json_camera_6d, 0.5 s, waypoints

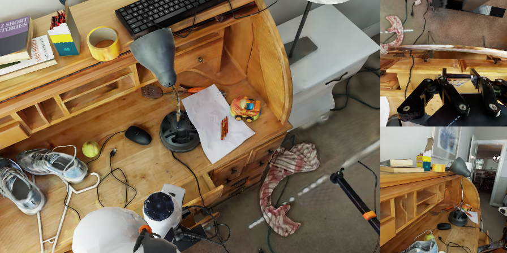R -60 318 1085, 4 39 92, -88 44 -15, 50. Camera 1311, 0 -49 -87
{"arm": {"position": [-0.060, 0.318, 1.085], "rotation": [0.467, 0.806, -0.363, -0.883, 0.443, -0.154], "gripper": 0.050}}

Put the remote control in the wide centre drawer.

{"arm": {"position": [-0.103, 0.316, 1.150], "rotation": [0.464, 0.855, -0.229, -0.879, 0.415, -0.234], "gripper": 0.010}}
